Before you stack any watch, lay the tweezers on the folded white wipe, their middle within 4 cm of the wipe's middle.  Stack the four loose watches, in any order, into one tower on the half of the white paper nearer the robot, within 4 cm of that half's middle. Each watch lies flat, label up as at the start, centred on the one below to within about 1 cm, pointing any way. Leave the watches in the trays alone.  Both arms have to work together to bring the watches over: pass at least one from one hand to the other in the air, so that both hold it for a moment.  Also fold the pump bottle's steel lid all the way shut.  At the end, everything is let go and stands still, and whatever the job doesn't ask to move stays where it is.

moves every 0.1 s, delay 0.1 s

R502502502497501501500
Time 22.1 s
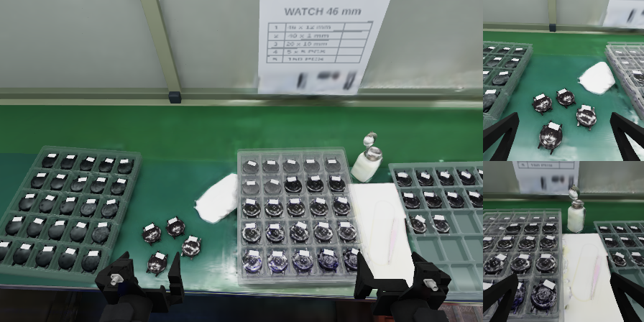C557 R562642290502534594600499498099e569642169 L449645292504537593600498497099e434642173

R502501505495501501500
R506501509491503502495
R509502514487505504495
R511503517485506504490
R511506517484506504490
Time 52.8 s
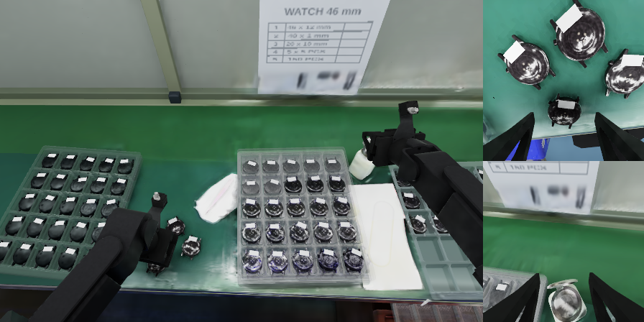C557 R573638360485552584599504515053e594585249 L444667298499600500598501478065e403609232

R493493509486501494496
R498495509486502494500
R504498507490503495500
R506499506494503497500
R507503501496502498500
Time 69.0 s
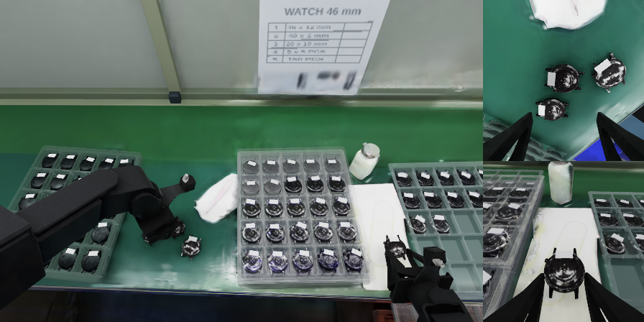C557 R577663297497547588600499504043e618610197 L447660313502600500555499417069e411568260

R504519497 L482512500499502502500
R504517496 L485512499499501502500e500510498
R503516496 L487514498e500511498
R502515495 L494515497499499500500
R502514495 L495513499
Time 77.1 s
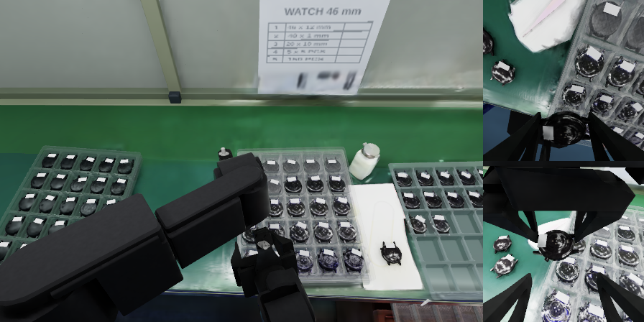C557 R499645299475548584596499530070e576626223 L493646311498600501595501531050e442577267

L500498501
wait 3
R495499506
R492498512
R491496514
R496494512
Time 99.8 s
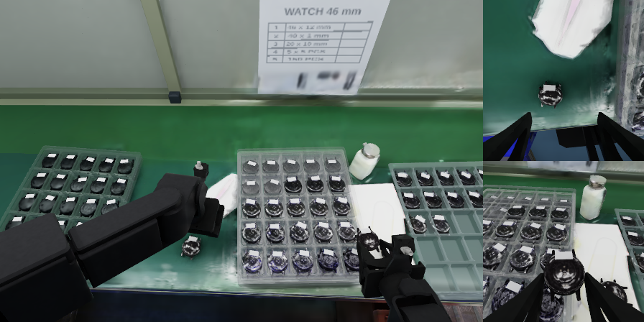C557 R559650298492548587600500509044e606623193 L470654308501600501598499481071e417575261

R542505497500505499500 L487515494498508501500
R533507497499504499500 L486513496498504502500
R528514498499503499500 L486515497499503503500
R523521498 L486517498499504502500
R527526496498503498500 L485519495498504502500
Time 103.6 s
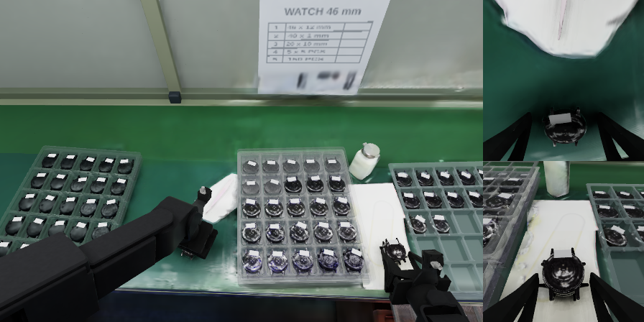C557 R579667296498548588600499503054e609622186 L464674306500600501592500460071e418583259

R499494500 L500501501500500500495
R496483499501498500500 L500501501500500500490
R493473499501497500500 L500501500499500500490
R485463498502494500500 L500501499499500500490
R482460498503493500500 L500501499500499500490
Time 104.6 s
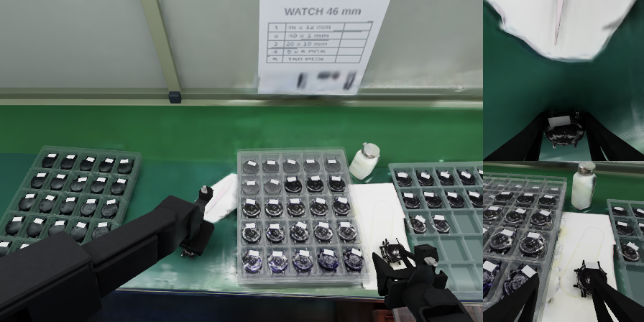C557 R568654294490551586599499513054e611620187 L464674306500600501591500460044e419583259

R459486502502495502500 L498494499500500500495
R457486502502495503500 L502484500500500500495
R462488503502496501500 L502473500500499499505
R462487503503496501500e479512510 L503471502501499498500
R459488502502496501505e477513510 L503466508502495499500
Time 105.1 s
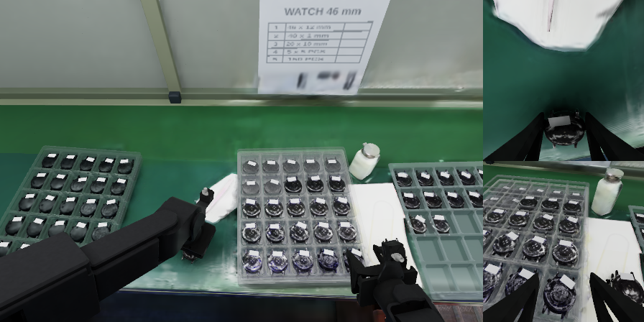C557 R552652295486551585599498517054e604625192 L465672304498600499592501461044e418583259

R459489501501496502505 L506465508501491499500
R463488502502496502500 L512467507502492497500e494492500
R463488503503496501500 L515467509503490497500e498494501
R462490502502497500500 L517470509502487497500
R462491502501497501500 L516475506501490497500
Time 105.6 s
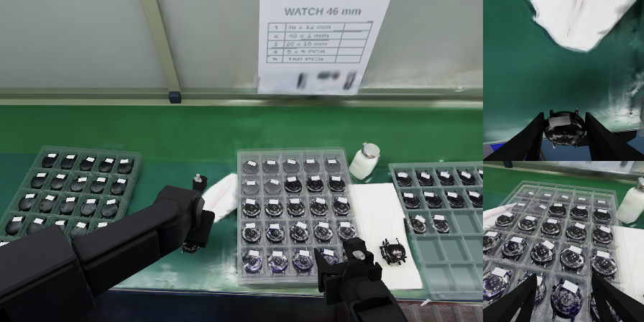C557 R536650296482550585598499521059e594630197 L465662305496600499598503480044e417580260

R463492503501496501500 L526473509502490496500
R465495503501497500500 L530471510503488497500
R468496503 L529473510503490497500
R464496502500497500500 L534475510502490496500
R466496503500497499500 L534477511501488497500
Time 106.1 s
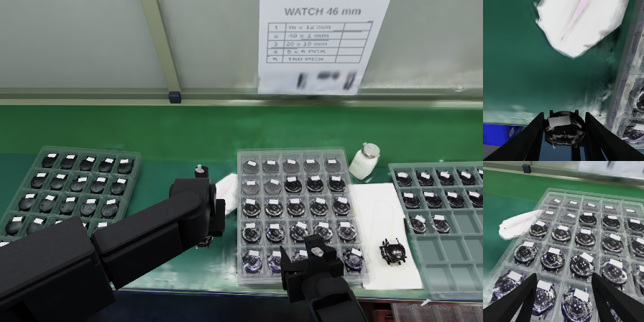C557 R519648297478549584597500525059e583633203 L473655307496600499600504502044e424579262

R469495503501497500500e476504510 L534478512502489497500
R473495502501498500505e479504506 L529479512502490497500
R481499502500499500505 L520482511501491498500
R484499502 L517484512502492498500
R486498502 L517484511502493498500
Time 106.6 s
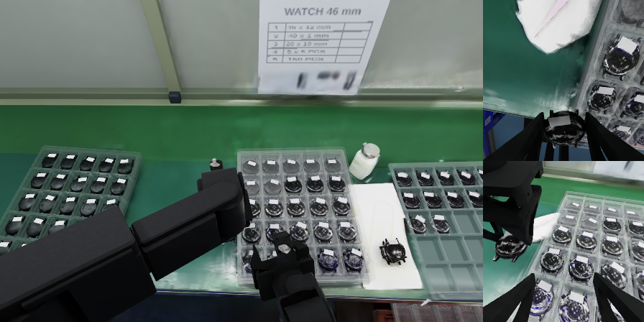C557 R507647298476549584596500528063e574635206 L486651308497600499598503519044e435580265

R487496502501498500500 L515485509501495497500
R491497502 L510486508501497498500
R493497503 L508486509501496498500
R491496502 L508486509502496498500
R489496502 L511486508502496497500
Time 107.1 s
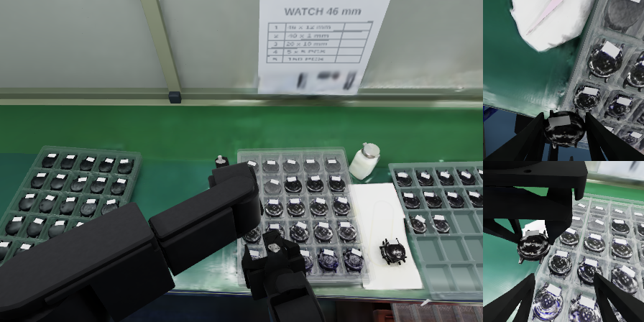C557 R503647298475549583596500529063e571635208 L490650309497600499596503527044e440580266

R489496502 L512486507501497497500
R492497502 L509487507501497498500
R495497502 L506488507
R498497502 L503488507
R499497502 L502488507
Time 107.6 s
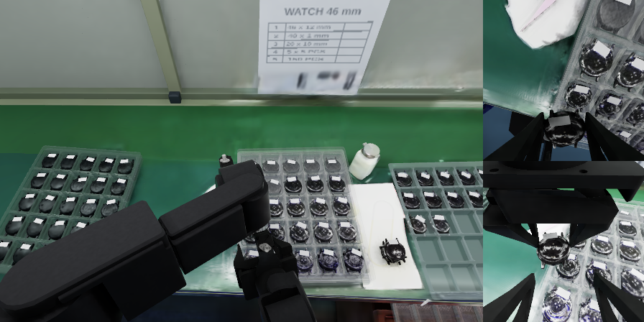C557 R500647298475549583596500529063e568636209 L493649309497600499595503530044e443580266

R499497502 L502488507
R498496502 L502488507
R499497502 L502490505
L501496502
hold
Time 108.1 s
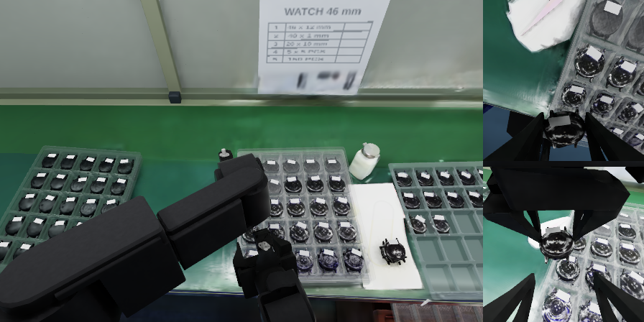C557 R499646299475549584596500529063e568635210 L493646311499600501595501531044e443578266

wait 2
R496499507
R493499512
R490498514500499500500
R493499508
R496501506
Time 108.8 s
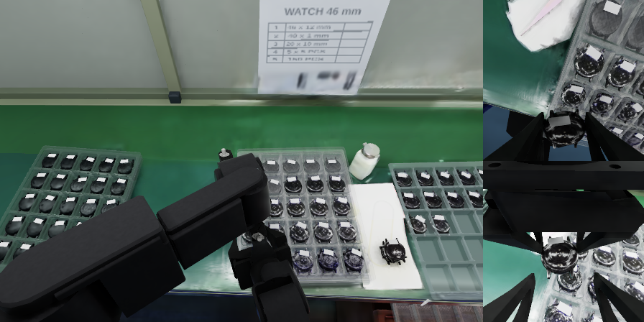C557 R497645303475549584595498530063e566634213 L494646311499600501595501531044e443578266

R496501506
R494499507
R495498508
R495499507
R496500507
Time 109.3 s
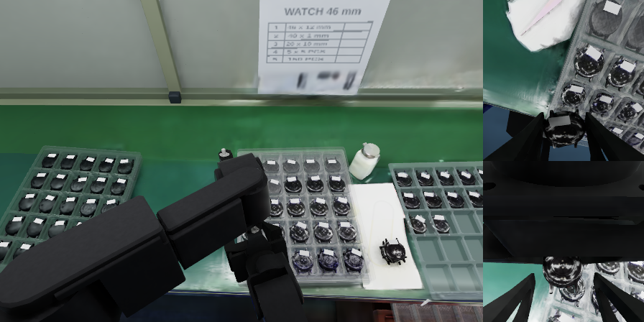C557 R495645306475549583595498530063e564633216 L494646311499600501595501531044e443578266

R496499505
R498500503
hold
R500500500499500501495
R500499500499500501495
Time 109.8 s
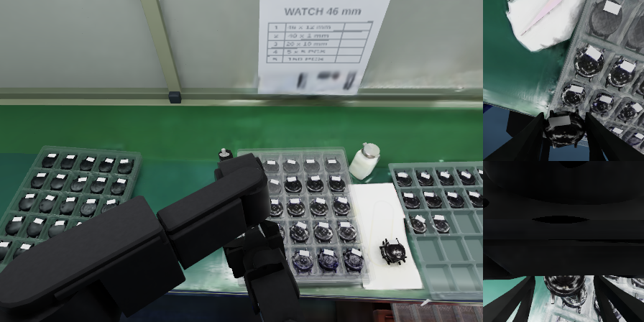C557 R494646307475549583595498530062e563633217 L494646311499600501595501531044e443578266

R500499500499500501494
R500498501
R500498501
R500498501
hold
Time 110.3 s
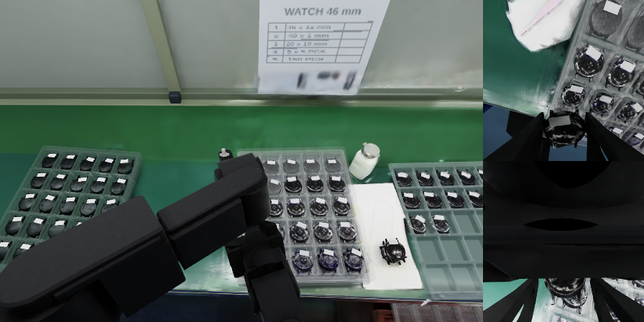C557 R494645307474549583595499530056e563633217 L494646311499600501595501531044e443578266

hold
R500499500500500501495
R500499500501500501495
R500500500501500500490
R500501499500500500490
R500501499500500500490
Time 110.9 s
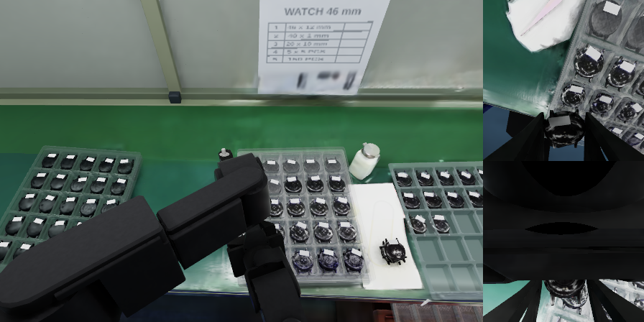C557 R494645308474549583595500530047e563633217 L494646311499600501595501531044e443578266

R500501499500500500490
R500501499500500500495
R500500499500500500495
R500500500500500500495
R500500500500500500505
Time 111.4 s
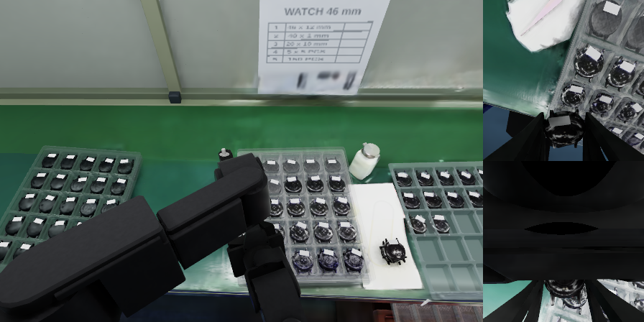C557 R494645308474549583595500530045e563633217 L494646311499600501595501531044e443578266

hold
hold
L499500500500500500517
L500500500500501500517
L500500500500501500512
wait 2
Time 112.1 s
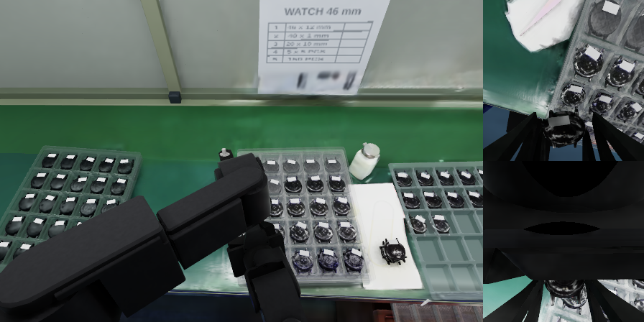C557 R494645308474549583595500530045e563633217 L494646311499600501595501530060e443578267

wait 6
R501501496 L500496501
R503501492 L499493503
R513502486 L495489505
R521502481501501500500 L490488505502502501500
R535505486500503499500 L483490503503503501505
R539503492500504499500 L479492502503503502505
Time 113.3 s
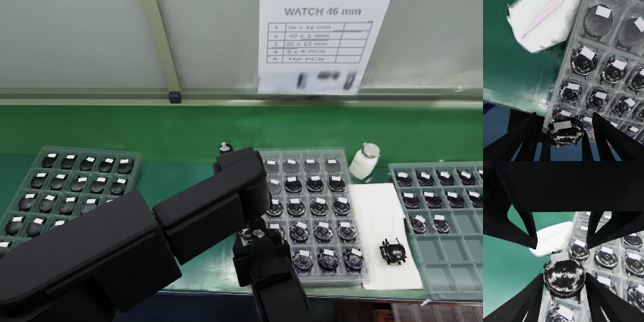C557 R498646303474549583596500530045e567634213 L493642312500600501596499528060e441576267

R539499498501504500500 L480492502503503502500
R540498499501504501500 L480493500505505502506
R541501498500504500500 L478494498506506502506
R542501498500504500500 L472496497505506502500
R529500499501503500500 L480499498503504502500
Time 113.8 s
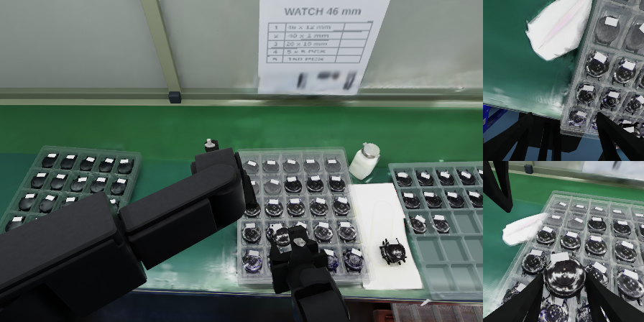C557 R516648300480550584597500524045e578634206 L485639312500600507598499521069e431574266

R529500499501503500500 L482499497504504502506
R533500498500503500500 L481499497505506502506
R543501498500504500500 L475499494505507502500
R533500500500504499500e515498486 L477501496503503502500
R529500499500503499500e512499486 L483502496503503502500
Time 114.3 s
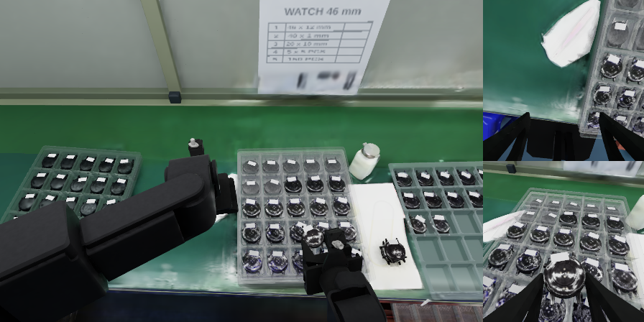C557 R532649300484550585598499518045e588632200 L475637312500599514599499513074e421573263

R530499498501503501500 L486501496504504502500
R539501498500504501500 L484501494503505502500
R533501499500504499500 L482504495502503502500
R532499499501504499500 L485505497501501502506
R532499498501503500500 L491504496501502501506
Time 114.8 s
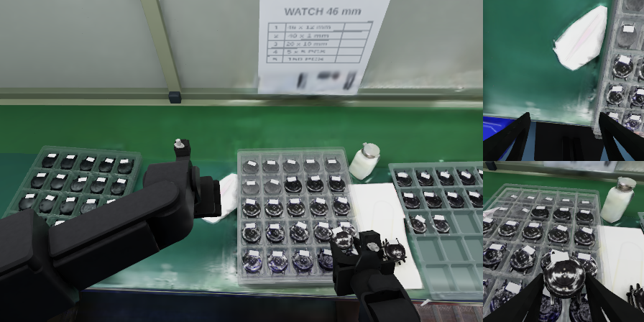C557 R546650299489550586599499513045e595630194 L470636311500598519600499508075e413571260

R541502497500504500500 L489505495502503502500
R534501499500503499500 L488505496
R531500499500503499500 L492507495
R533502499500503500500 L497507496
R544504498499505499500 L497507496
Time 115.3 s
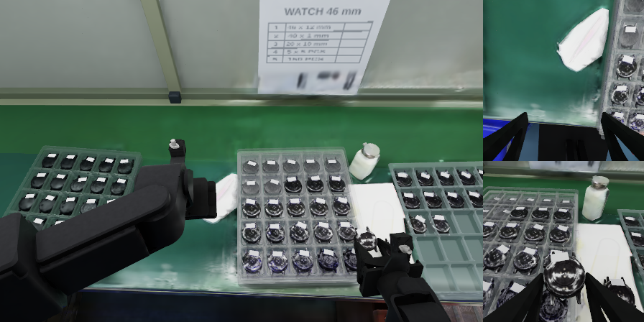C557 R559650298491549587600501509045e601627190 L467635311500598522600499505079e411571259

R534504499499504498500 L497507496
R529511499499503498500 L497507496
R527517498499503499500 L497506497
R533521497498504499500 L497503499
R527516498498503498500 L498500500
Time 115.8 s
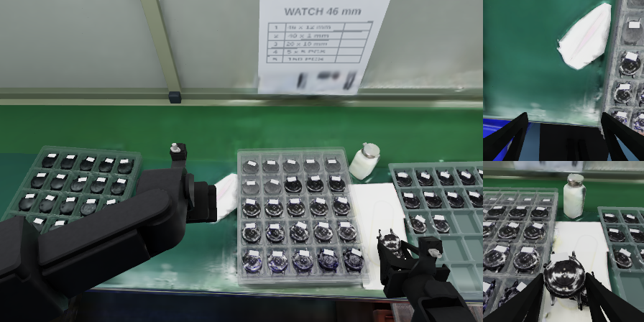C557 R571652297495548588600501505045e606625186 L467637310499598521600500505079e411572259

R518515499498502498500
R511516499
R511518498
R509517498
R508515498e496503496
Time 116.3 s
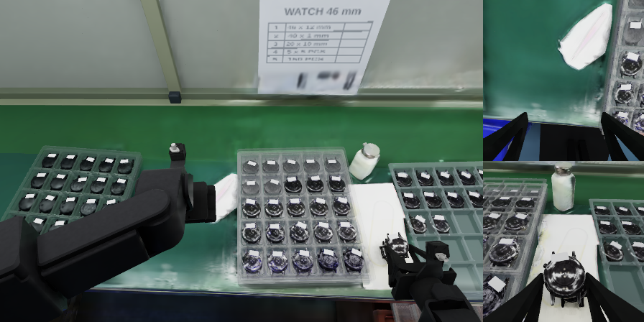C557 R576657297497548588600499504045e607624185 L467637310499598521600500505079e411572259

R507513498e497503496
R508512498
R505513498
R504512499
R503510498
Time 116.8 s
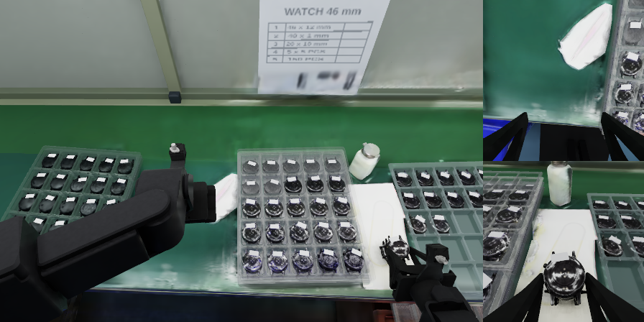C557 R578661297497548587600499504045e606624184 L467637310499598521600500505079e411572259

R502507498
R502505499
R502505498
R502505498
R502504499
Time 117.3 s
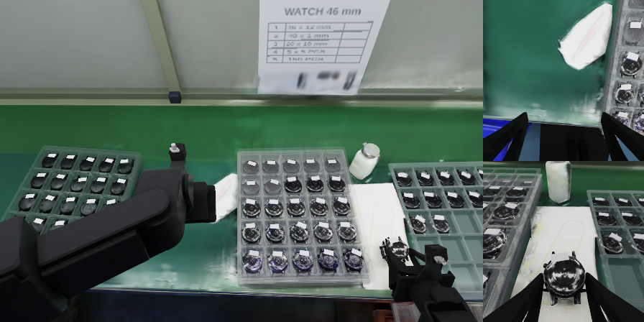C557 R578662297498549587600499503045e606625184 L467637310499598521600500505079e411572259

R501503499
hold
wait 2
R500501500
R500502500
R500504500
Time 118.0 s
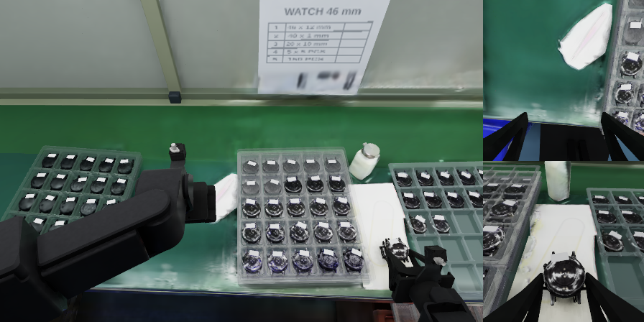C557 R578663296498549587600499503045e606625184 L467637310499598521600500505079e411572259

R500504500
R500504500500500500514
R501504499499500500511
R501503499499500500507
hold
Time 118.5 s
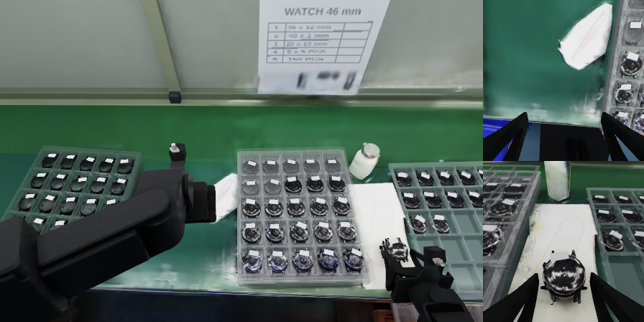C557 R578664297498549587600499503055e605625184 L467637310499598521600500505079e411572259

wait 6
R500497500
R500494500
R499484498
R498474496
R498460490503500501512
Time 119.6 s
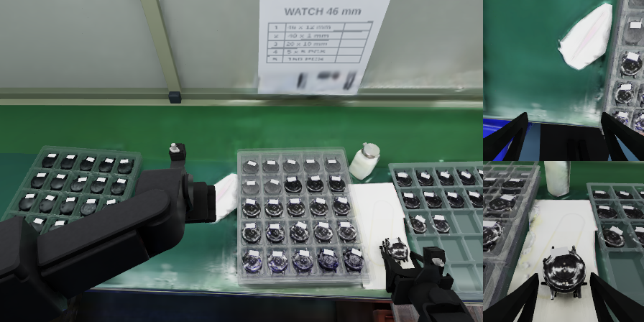C557 R578664295498551586600499503055e606625183 L467637310499598521600500505079e411572259

R498453486504500501512
R496452481504498501517
R495454480503498500511
R497462486503499500510
R495469491504498501505
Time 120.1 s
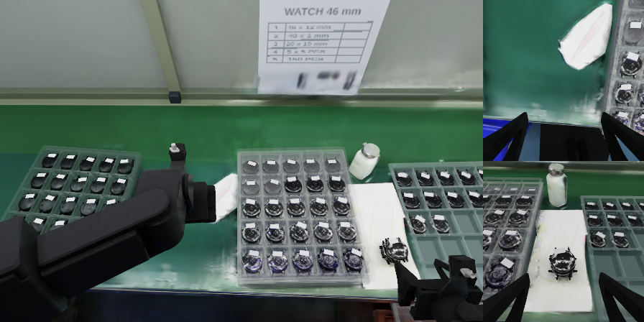C557 R579648287499552586600499502076e611621176 L467637310499598521600500505079e411572259

R497481496503499501500
R499488498
R498492500
R498492501
R498492501
R498492501
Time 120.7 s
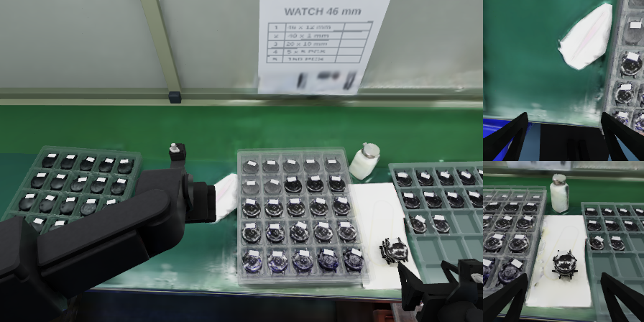C557 R578644285498550586600499503079e612620174 L467637310499598521600500505079e411572259

R499493501
R500496501
R500498501
hold
hold
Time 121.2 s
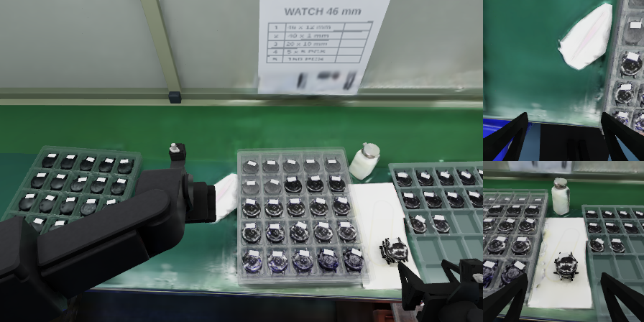C557 R577643285498549587600500503079e612620174 L467637310499598521600500505079e411572259

hold
hold
hold
hold
hold
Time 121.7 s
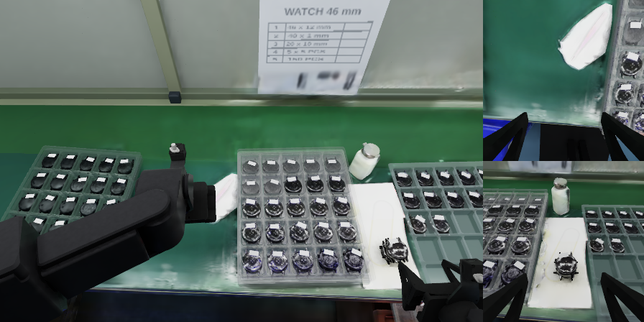C557 R577643285498549587600500503079e612620174 L467637310499598521600500505079e411572259

hold
hold
hold
hold
hold
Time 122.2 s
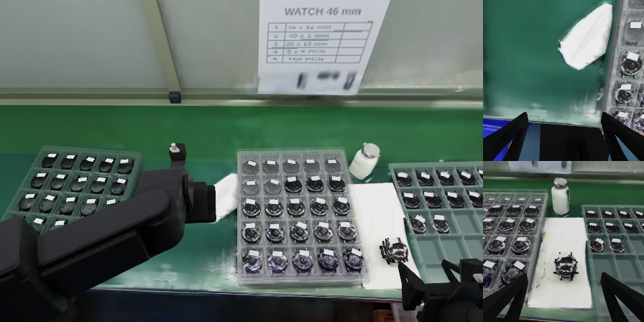C557 R577643285498549587600500503079e612620174 L467637310499598521600500505079e411572259

done
